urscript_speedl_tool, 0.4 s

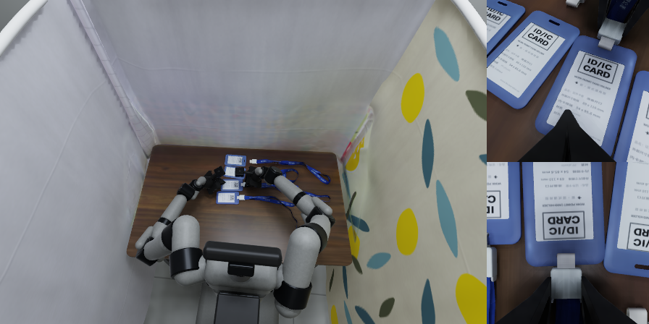R 40 1247 631, -45 89 2, 2 -1 100, 24. L -77 1248 636, 70 64 31, 39 2 -92, 0. Camera 1264, 2 85 52, 100 -2 0

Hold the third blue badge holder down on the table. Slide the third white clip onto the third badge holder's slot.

speedl(in_tool([0.011, 0.001, -0.030, 0.00, -0.02, -0.01]), a=5) # right
rq_move(138) # right
speedl(in_tool([0.044, -0.007, -0.032, 0.00, -0.01, -0.01]), a=5) # left
rq_move(255) # left
